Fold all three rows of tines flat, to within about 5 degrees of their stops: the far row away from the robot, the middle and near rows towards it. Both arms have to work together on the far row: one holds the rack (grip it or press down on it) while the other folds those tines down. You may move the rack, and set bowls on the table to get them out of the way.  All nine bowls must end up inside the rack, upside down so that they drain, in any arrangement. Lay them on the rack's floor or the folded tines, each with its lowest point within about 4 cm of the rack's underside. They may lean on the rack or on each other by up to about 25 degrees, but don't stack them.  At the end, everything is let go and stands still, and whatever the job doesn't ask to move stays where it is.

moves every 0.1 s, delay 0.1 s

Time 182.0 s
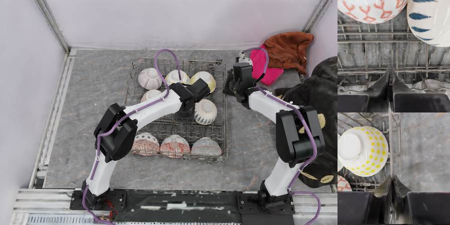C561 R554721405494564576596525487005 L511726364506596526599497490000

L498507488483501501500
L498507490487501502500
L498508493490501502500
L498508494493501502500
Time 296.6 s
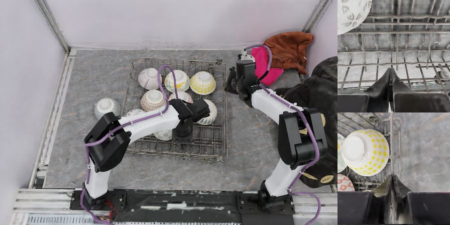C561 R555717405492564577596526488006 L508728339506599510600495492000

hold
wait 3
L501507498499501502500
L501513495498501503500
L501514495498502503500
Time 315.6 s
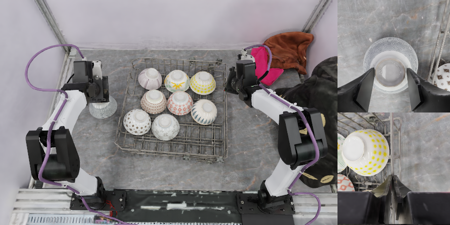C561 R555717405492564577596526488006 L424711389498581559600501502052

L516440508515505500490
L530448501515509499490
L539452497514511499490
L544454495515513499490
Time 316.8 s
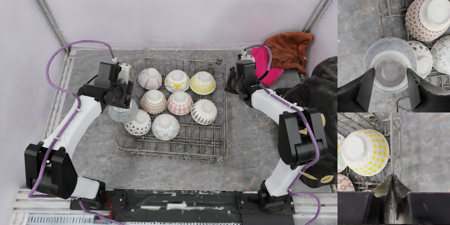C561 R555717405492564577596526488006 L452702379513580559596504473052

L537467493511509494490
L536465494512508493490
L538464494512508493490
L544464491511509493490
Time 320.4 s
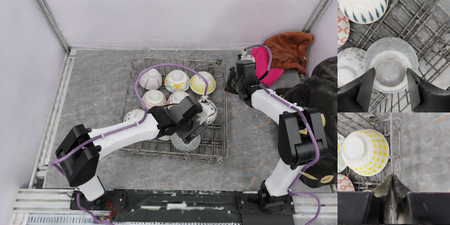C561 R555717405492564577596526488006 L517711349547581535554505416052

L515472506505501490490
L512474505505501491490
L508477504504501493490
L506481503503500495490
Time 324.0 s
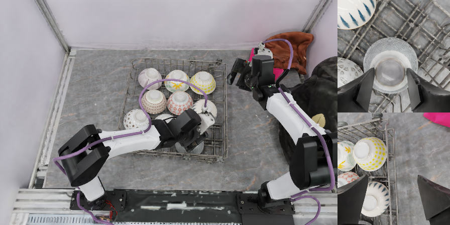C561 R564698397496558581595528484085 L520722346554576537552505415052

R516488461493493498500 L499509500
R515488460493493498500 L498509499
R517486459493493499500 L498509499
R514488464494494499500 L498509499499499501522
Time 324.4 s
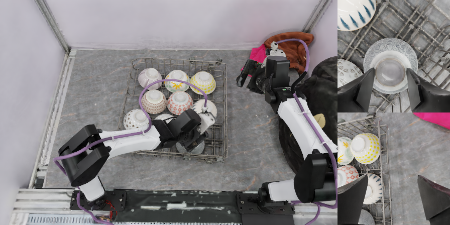C561 R571691390497559580595527484085 L520722347555575537552505415052

R506492471495493499500 L497509499499499501522
R498498479495492499500 L497499499499499502522
R496501484495493500500 L496487497
R496500487496494500500 L497469498
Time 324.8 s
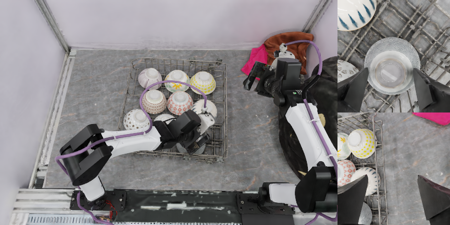C561 R574689384497561579595526484085 L521724347554575538553505415073

R496498489497494500500 L497454498
R496497490498494500500 L499443498
R496497490498494500500 L497434498500499498511
R497496492499495500500 L492433497499498498511
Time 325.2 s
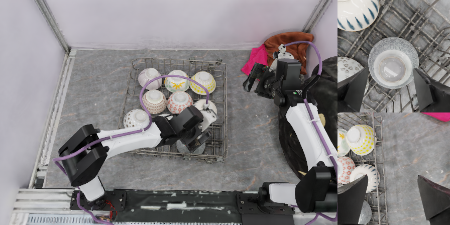C561 R574690383495563578595526485085 L521717348553576538553505416074

R498494494500497500500 L487438496498498500508
R498494498 L473450499497493500500
R499495500 L460461501497489501500
R500497502 L448469503496486501500
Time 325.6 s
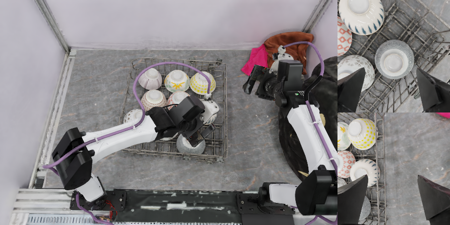C561 R573689381492564576596526488085 L520703348553575539555505417083

R500497503 L443473506496483501500
R500499502 L442479505496483501500
R500499502 L442486503495483501500
L452492499495486502500
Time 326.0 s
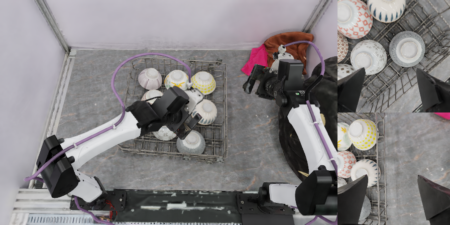C561 R573688381492564577596526488085 L506695352547575546567504426083

L453492500495486502500
L452491500495486501500
L446490501495484501500
L453490499496486501500
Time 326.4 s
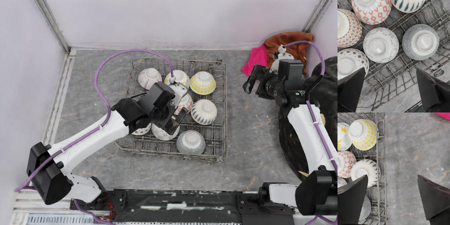C561 R573688381492564577596526488085 L494694355540577550577503436083

L454489498496487501500
L454491498495487501500
L447492500495484501500
L455492497495487500500
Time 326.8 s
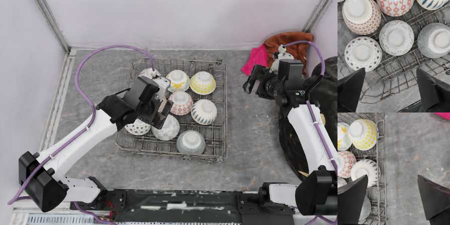C561 R573688381492564577596526488085 L481691359532578555585502447083

L457491495495488500500
L456491494495488500500
L450490496495486500500
L459489495496488499500
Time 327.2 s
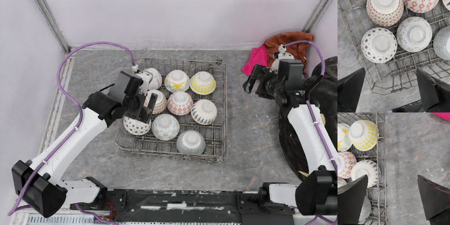C561 R573688381492563577596526488085 L467690362522579557592502461083

L461487495496489499500
L465486495496491499500
L464484496497490498500
L468481497498492498500
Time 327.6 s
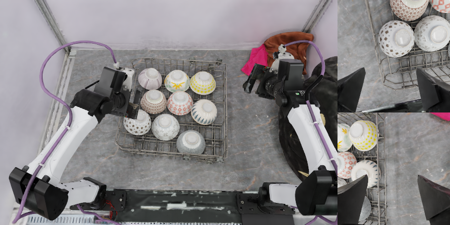C561 R573688381492563577596526488085 L454690363513581557597502475083

L477482496499495498500
L482483495499497498500
L486485495499498498500
L488486494499498498500
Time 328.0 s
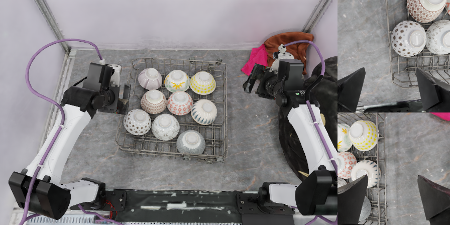C561 R573688381492563577596526488085 L446688365508582557599502484083

L489486495
L491486495500499499500
L491486495500499499500
L491487495
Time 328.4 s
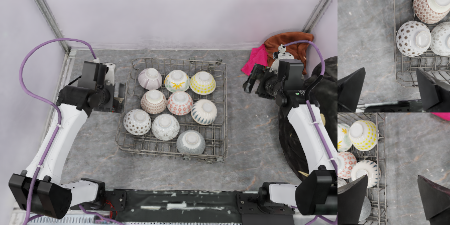C561 R573688381492563577596526488085 L443687365506582557599501488083

L492487495499499499500
L494488495
L498488495
L499490494
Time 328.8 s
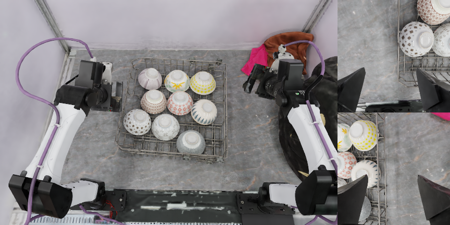C561 R573688381492563577596526488085 L441687366504582557599502490083

L499490494
L499490495
L499491495
L500495496
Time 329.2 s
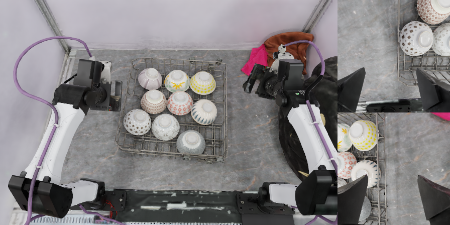C561 R573688381492563577596526488085 L440685365505582557599501490083

L500498496
L501499498
L500498500
L500498501
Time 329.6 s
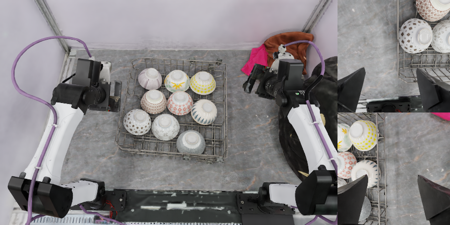C561 R573688381492563577596526488085 L440685364506583555599501489083

L500498501
L500498501
L500498501
L500498501
L500498501
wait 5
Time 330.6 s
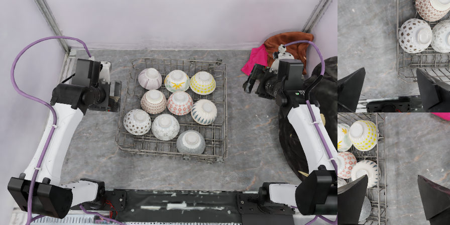C561 R573688381492563577596526488085 L440684364506583555599500489083

hold
hold
hold
hold
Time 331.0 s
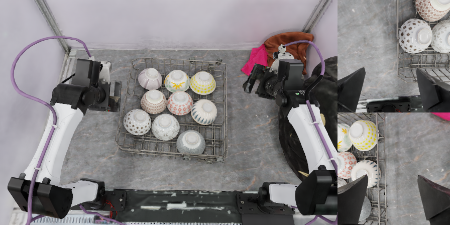C561 R573688381492563577596526488085 L441684364506583556599500489083

hold
hold
hold
hold
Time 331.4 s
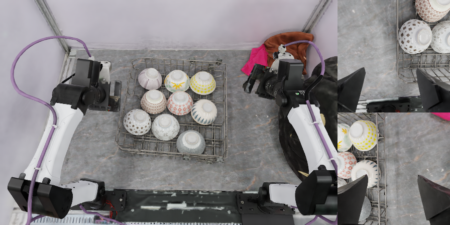C561 R573688381492563577596526488085 L441684364506583556599500489083

hold
hold
hold
hold
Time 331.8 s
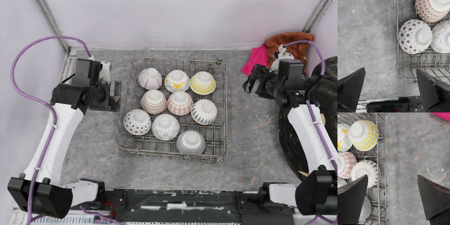C561 R573688381492563577596526488085 L441684364506583556599500489083

done
